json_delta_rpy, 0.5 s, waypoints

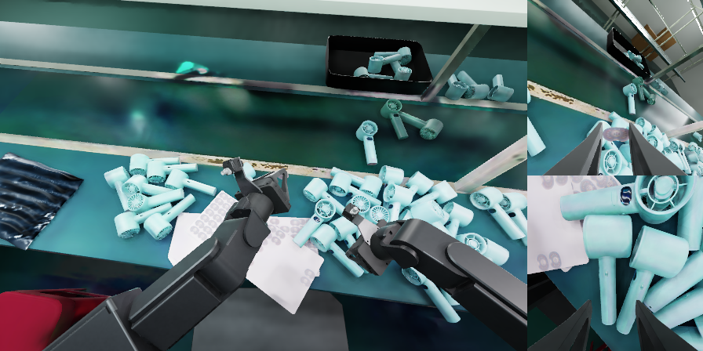R 346 -193 85, 14 25 -96, 70 -71 -8, 43. L 474 -5 215, 86 -42 -28, -13 -72 68, 26. Base. Camera 217 26 657, 50 0 -87, 0 -100 0

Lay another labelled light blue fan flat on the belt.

{"right": {"position": {"x": -7.0, "y": 17.6, "z": -31.4}, "rotation": {"roll": -2.6, "pitch": -3.2, "yaw": 0.9}, "grip": 0.42}, "left": {"position": {"x": -0.1, "y": 0.0, "z": -0.1}, "rotation": {"roll": -0.4, "pitch": 0.7, "yaw": -0.6}, "grip": 0.22}}
